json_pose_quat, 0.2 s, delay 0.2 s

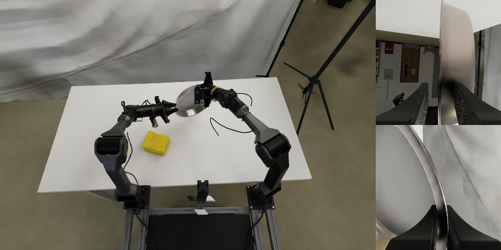R 473 -27 275, 72 45 -52, 60 -3 80, 5. L 404 101 200, 33 -88 -35, 93 37 -6, 24. Camera -148 36 1037, 47 0 -88, -3 -100 -2
{"right": {"position": [0.473, -0.027, 0.275], "rotation": [0.160, 0.549, 0.679, 0.461], "gripper": 0.005}, "left": {"position": [0.404, 0.101, 0.200], "rotation": [0.456, 0.448, 0.690, -0.340], "gripper": 0.024}}

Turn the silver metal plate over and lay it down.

{"right": {"position": [0.474, -0.027, 0.275], "gripper": 0.000}, "left": {"position": [0.406, 0.099, 0.199], "rotation": [0.458, 0.450, 0.691, -0.332]}}
